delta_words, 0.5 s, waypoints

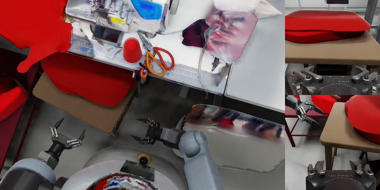R -32 1399 134, -73 63 25, 31 -2 95, 66. L -287 1418 156, 40 47 79, 90 -1 -44, 103. Camera 1173, 0 98 19, 100 0 0

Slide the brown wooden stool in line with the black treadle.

R left 61 down 63 away 6 tipnear 1 ccw 7 tipright 2 close 1 L left 39 up 1 away 25 tipaway 0 close 1
